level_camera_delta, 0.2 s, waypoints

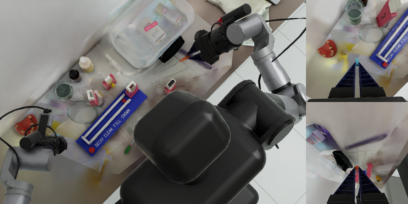R 138 1349 435, -50 87 0, 47 27 -84, 12. L -347 1355 129, 2 94 34, 100 0 -8, 12. Camera 1439, 0 98 19, 100 0 0

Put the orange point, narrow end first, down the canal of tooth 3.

R482484496510485503488 L500500500500500500488
